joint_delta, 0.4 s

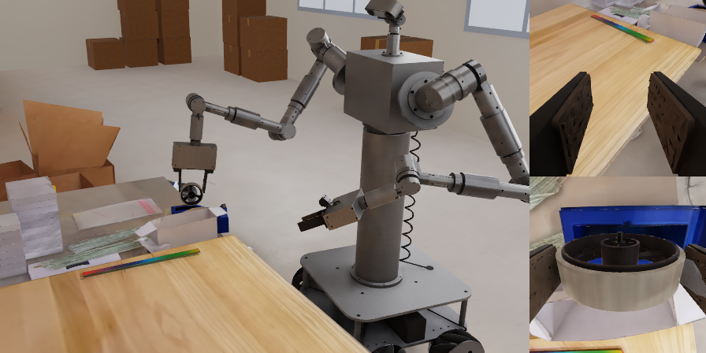R joints 143 -114 -55 -71 -19 104 97, 571 -256 171, 12 -1 -99, -98 15 -12, 77. L joints 113 102 -82 -128 -37 41 34, 389 319 255, 72 -52 -46, -62 -79 -7, 35. Camera 980 1615 908, -32 -88 -34, -94 34 0

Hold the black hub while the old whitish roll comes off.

R504501498498498507499490 L498501500500502500499499
